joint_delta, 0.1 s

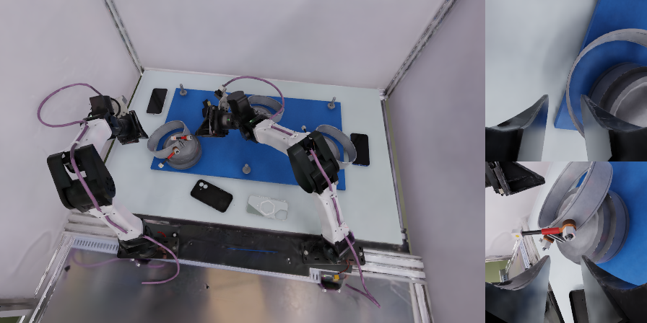R joints 37 127 95 3 -35 42, 386 147 143, 22 89 -40, 43 -45 -78, 36. L joints 18 101 70 -29 16 -4, 392 389 96, 56 -11 -82, 24 -93 28, 36. Camera -149 -25 937, 47 3 -88, 3 -100 -1

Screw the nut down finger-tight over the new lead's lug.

R490476489474475492499 L510482524460519506500
